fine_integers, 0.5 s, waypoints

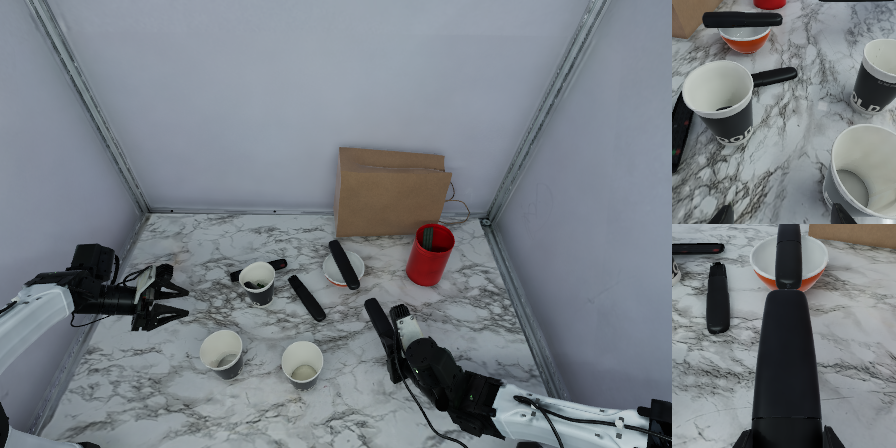R 256 -170 121, 79 36 -50, 40 -92 -3, 34. L 307 283 176, 24 -84 -49, -96 -29 3, 50. Camera -88 -29 853, 68 -2 -73, -1 -100 2
25648,-17017,12106,-24941,-4962,-14245,3368,30682,28255,17607,18362,-13426,10488,4985

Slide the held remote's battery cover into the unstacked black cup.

22095,-10433,19674,-19290,-11347,-11870,0,23212,17422,26320,17733,-14794,9299,4978
